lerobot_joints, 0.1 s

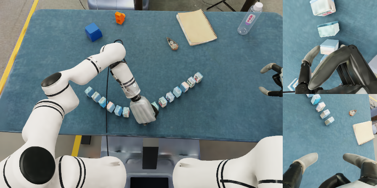R joints -11 -62 26 -98 -103 71 7, 324 -395 220, 45 45 -77, 87 -3 49, 47, tips 5 95 127, -4 136 139, -16 84 83, -30 82 71, -46 85 63. L joints -68 -112 -70 -46 -103 91 -25, 271 13 36, 29 9 -95, -89 -33 -31, 47, tips 21 87 129, 37 129 143, 36 81 84, 45 81 68, 59 83 57. Camera -4 7 856, 39 3 -92, 2 -100 -3
{"right_j1.pos": -11.5, "right_j2.pos": -61.8, "right_j3.pos": 26.2, "right_j4.pos": -97.6, "right_j5.pos": -103.0, "right_j6.pos": 71.0, "right_j7.pos": 6.7, "right_grip.pos": 47, "right_thumb_x.pos": 4.7, "right_thumb_y.pos": 94.5, "right_thumb_z.pos": 127.2, "right_index_x.pos": -4.0, "right_index_y.pos": 135.7, "right_index_z.pos": 139.3, "right_middle_x.pos": -16.4, "right_middle_y.pos": 83.7, "right_middle_z.pos": 83.3, "right_ring_x.pos": -29.7, "right_ring_y.pos": 82.2, "right_ring_z.pos": 71.5, "right_little_x.pos": -46.0, "right_little_y.pos": 85.3, "right_little_z.pos": 63.1, "left_j1.pos": -67.9, "left_j2.pos": -111.5, "left_j3.pos": -69.6, "left_j4.pos": -46.3, "left_j5.pos": -103.4, "left_j6.pos": 90.9, "left_j7.pos": -25.4, "left_grip.pos": 48, "left_thumb_x.pos": 20.5, "left_thumb_y.pos": 86.9, "left_thumb_z.pos": 128.5, "left_index_x.pos": 36.6, "left_index_y.pos": 129.5, "left_index_z.pos": 143.2, "left_middle_x.pos": 35.5, "left_middle_y.pos": 80.9, "left_middle_z.pos": 84.2, "left_ring_x.pos": 45.0, "left_ring_y.pos": 80.7, "left_ring_z.pos": 67.6, "left_little_x.pos": 59.1, "left_little_y.pos": 82.6, "left_little_z.pos": 56.7}

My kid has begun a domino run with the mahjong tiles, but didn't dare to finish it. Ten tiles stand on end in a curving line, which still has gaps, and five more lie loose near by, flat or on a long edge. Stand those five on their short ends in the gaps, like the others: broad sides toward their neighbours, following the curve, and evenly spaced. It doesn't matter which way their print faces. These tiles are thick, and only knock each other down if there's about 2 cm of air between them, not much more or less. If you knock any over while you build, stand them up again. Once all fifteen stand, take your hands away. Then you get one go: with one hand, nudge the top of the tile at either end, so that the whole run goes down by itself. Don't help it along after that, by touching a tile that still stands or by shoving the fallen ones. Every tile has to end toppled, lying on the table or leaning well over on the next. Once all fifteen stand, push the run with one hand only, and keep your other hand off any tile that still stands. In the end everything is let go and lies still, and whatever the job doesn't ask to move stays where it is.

{"right_j1.pos": -11.5, "right_j2.pos": -61.8, "right_j3.pos": 26.2, "right_j4.pos": -97.6, "right_j5.pos": -103.0, "right_j6.pos": 71.0, "right_j7.pos": 6.7, "right_grip.pos": 53, "right_thumb_x.pos": 4.7, "right_thumb_y.pos": 94.6, "right_thumb_z.pos": 127.1, "right_index_x.pos": -4.0, "right_index_y.pos": 135.4, "right_index_z.pos": 139.3, "right_middle_x.pos": -16.4, "right_middle_y.pos": 83.7, "right_middle_z.pos": 83.3, "right_ring_x.pos": -29.7, "right_ring_y.pos": 82.2, "right_ring_z.pos": 71.5, "right_little_x.pos": -46.0, "right_little_y.pos": 85.3, "right_little_z.pos": 63.2, "left_j1.pos": -67.5, "left_j2.pos": -109.2, "left_j3.pos": -70.4, "left_j4.pos": -50.5, "left_j5.pos": -104.5, "left_j6.pos": 92.2, "left_j7.pos": -28.8, "left_grip.pos": 56, "left_thumb_x.pos": 20.3, "left_thumb_y.pos": 87.3, "left_thumb_z.pos": 128.0, "left_index_x.pos": 36.7, "left_index_y.pos": 128.7, "left_index_z.pos": 143.1, "left_middle_x.pos": 35.5, "left_middle_y.pos": 80.9, "left_middle_z.pos": 84.2, "left_ring_x.pos": 45.0, "left_ring_y.pos": 80.7, "left_ring_z.pos": 67.6, "left_little_x.pos": 59.1, "left_little_y.pos": 82.6, "left_little_z.pos": 56.7}
